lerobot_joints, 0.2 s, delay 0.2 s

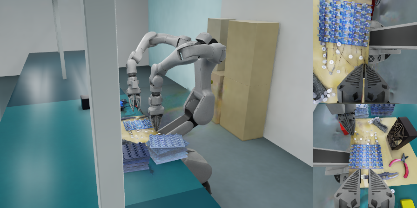R joints 23 -61 -128 -114 52 -31 37, 460 -123 82, 4 42 -91, 100 -9 0, 29. L joints -22 36 126 -118 -70 59 -17, 395 130 27, 0 0 -100, -100 -3 0, 1. Camera 961 1687 809, -32 -88 -34, -94 34 0
{"right_j1.pos": 23.4, "right_j2.pos": -60.5, "right_j3.pos": -127.8, "right_j4.pos": -113.5, "right_j5.pos": 52.1, "right_j6.pos": -30.6, "right_j7.pos": 37.2, "right_grip.pos": 24, "left_j1.pos": -21.7, "left_j2.pos": 35.7, "left_j3.pos": 126.1, "left_j4.pos": -118.4, "left_j5.pos": -69.9, "left_j6.pos": 59.4, "left_j7.pos": -16.8, "left_grip.pos": 1}

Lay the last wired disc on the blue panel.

{"right_j1.pos": 23.4, "right_j2.pos": -60.5, "right_j3.pos": -127.8, "right_j4.pos": -113.5, "right_j5.pos": 52.1, "right_j6.pos": -30.6, "right_j7.pos": 37.2, "right_grip.pos": 25, "left_j1.pos": -21.3, "left_j2.pos": 35.4, "left_j3.pos": 125.9, "left_j4.pos": -118.2, "left_j5.pos": -70.2, "left_j6.pos": 59.4, "left_j7.pos": -16.3, "left_grip.pos": 1}
